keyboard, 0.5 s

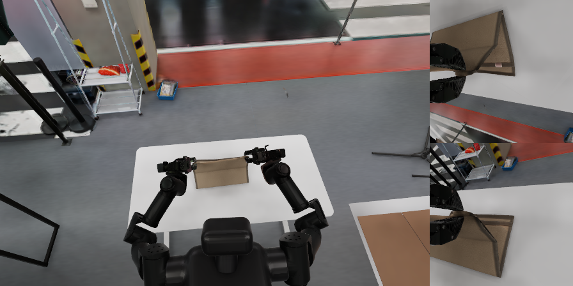R 160 1194 723, -41 79 45, 12 54 -84, 9. L -127 1198 685, 34 78 53, -11 -53 84, 9. Camera 1392, -1 82 57, 100 1 0

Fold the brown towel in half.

R> a4 f25 w36 k2 x9 L> a5 f25 w36 k2 x9
